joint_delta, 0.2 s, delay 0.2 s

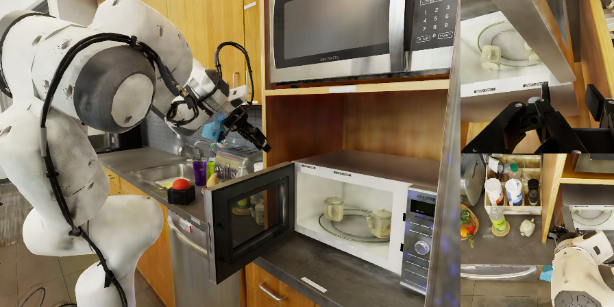R joints 48 -41 -38 -141 -69 128 74, 525 -40 346, 63 -31 -71, 47 88 3, 43. Camera -231 -559 504, 74 65 -19, 65 -76 -4

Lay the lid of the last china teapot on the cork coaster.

R563644508590613449563501
